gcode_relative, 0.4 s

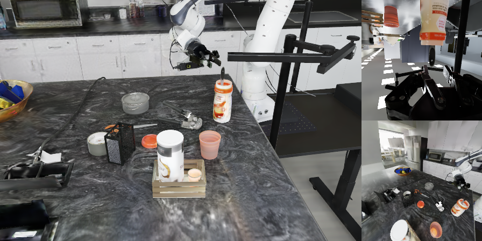R 242 135 224, -31 94 -13, -95 -31 -2, 40. Camera 606 1318 685, -16 -85 -51, -98 19 -1

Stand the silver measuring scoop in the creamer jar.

G91 G1 X0.4 Y0.1 Z0.0 A0.1 B0.0 C-0.2 S39.8
